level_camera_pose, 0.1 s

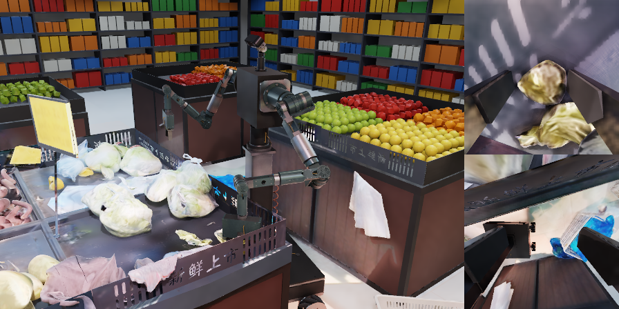R -393 760 2419, -2 100 2, -32 -3 95, 80. L 39 938 1422, 0 100 0, -98 0 22, 60. Base. Camera 950, 0 34 94, 100 0 0
R402690855498600502468497595080 L510735606500600500402500522060 B500500500

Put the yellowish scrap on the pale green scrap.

L510735606500600500402500522055
